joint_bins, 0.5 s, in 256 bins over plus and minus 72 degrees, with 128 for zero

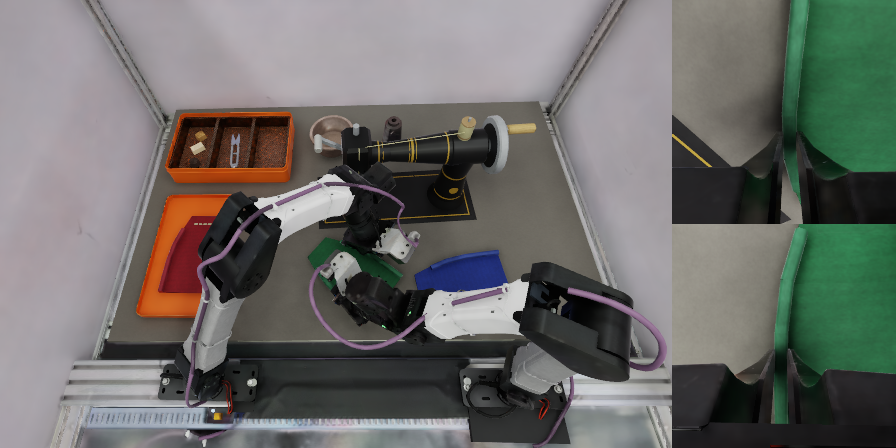R joints 68 92 36 15 15 10, 174 25 26, 49 57 -66, 77 -64 2, 10. L joints -44 125 98 -56 21 76, 294 -20 29, -18 -33 -92, -86 52 -2, 10. Camera -100 10 858, 49 4 -87, 2 -100 -4

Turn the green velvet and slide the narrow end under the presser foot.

134 139 142 119 139 140 1 127 132 134 123 128 141 0
